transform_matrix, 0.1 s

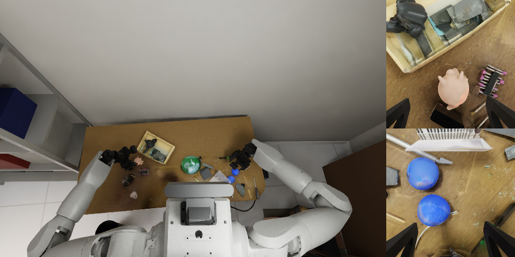R 394 -265 79, -24 29 -93, 76 66 1, 71. L 443 371 105, 22 -42 -88, -88 -47 0, 83. Camera 67 21 1315, 43 -2 -90, -3 -100 1
right matrix: -0.609 0.755 -0.243 0.394 0.697 0.656 0.291 -0.265 0.379 0.007 -0.925 0.079; gripper: 0.071
left matrix: 0.414 -0.883 0.221 0.443 -0.775 -0.469 -0.424 0.371 0.478 0.004 -0.879 0.105; gripper: 0.083

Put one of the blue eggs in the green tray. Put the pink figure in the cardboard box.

right matrix: -0.627 0.737 -0.252 0.385 0.684 0.676 0.275 -0.273 0.373 0.000 -0.928 0.076; gripper: 0.072
left matrix: 0.420 -0.881 0.219 0.440 -0.771 -0.474 -0.426 0.371 0.479 0.010 -0.878 0.103; gripper: 0.082
